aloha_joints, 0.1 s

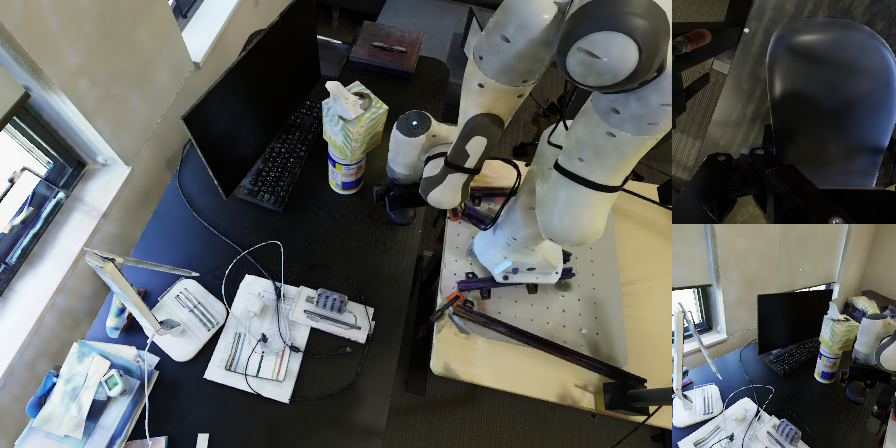R joints -1 4 -18 -171 -17 173 68, 288 -89 78, -4 -5 -100, 93 36 -5, 69. Camera 340 475 1015, 10 -44 -89, -98 -22 0
[-0.011, 0.064, -0.313, -2.981, -0.305, 3.020, 1.195, 0.78]

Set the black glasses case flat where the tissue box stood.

[0.132, 0.099, -0.211, -2.893, -0.342, 3.002, 1.260, 0.33]
